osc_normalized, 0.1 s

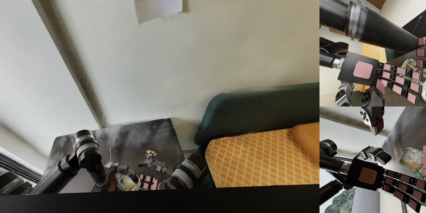R 347 96 205, 92 24 -32, -40 64 -66, 117, tips -37 84 167, 71 208 224, 67 235 199, 65 257 170. L 272 110 181, 56 -57 -60, 79 13 60, 117, tips -34 -91 164, 56 -219 212, 51 -241 183, 49 -259 151. Base. Camera 104 1 924, 69 -3 -73, -3 -100 1

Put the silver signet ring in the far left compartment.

[0.004, 0.001, -0.005, 0.001, 0.003, 0.006, -1.00, 0.000, 0.000, 0.000, 0.000, 0.000, 0.000, 0.000, 0.000, 0.000, 0.000, 0.000, 0.000, 0.000, 0.000, 0.000, 0.000, -0.004, 0.005, -0.93, 0.000, 0.000, 0.000, 0.000, 0.000, 0.000, 0.000, 0.000, 0.000, 0.000, 0.000, 0.000, 0.000, 0.000, 0.000]
